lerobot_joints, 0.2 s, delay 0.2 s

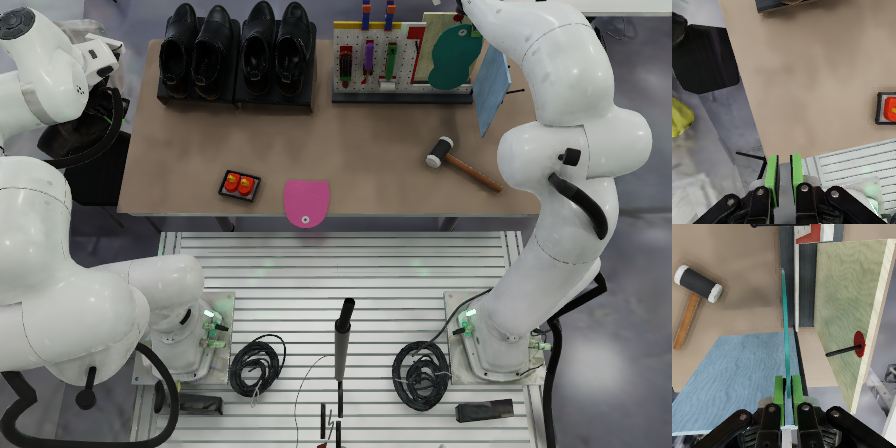R joints 36 12 -29 -87 -2 97 -77, 614 -328 288, 1 -14 -99, 100 -1 1, 4. L joints 9 -39 6 -142 0 113 26, 382 505 262, 18 -2 -98, -17 -98 -1, 10. Camera -262 12 1175, 39 0 -92, 0 -100 0
{"right_j1.pos": 35.7, "right_j2.pos": 11.7, "right_j3.pos": -28.7, "right_j4.pos": -86.5, "right_j5.pos": -2.0, "right_j6.pos": 97.0, "right_j7.pos": -77.5, "right_grip.pos": 5, "left_j1.pos": 9.3, "left_j2.pos": -39.1, "left_j3.pos": 6.1, "left_j4.pos": -141.9, "left_j5.pos": 0.3, "left_j6.pos": 113.5, "left_j7.pos": 25.7, "left_grip.pos": 12}

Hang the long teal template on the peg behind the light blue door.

{"right_j1.pos": 34.3, "right_j2.pos": 14.9, "right_j3.pos": -28.8, "right_j4.pos": -82.5, "right_j5.pos": -0.5, "right_j6.pos": 96.0, "right_j7.pos": -78.7, "right_grip.pos": 0, "left_j1.pos": 9.3, "left_j2.pos": -39.1, "left_j3.pos": 6.1, "left_j4.pos": -141.9, "left_j5.pos": 0.3, "left_j6.pos": 113.5, "left_j7.pos": 25.7, "left_grip.pos": 12}
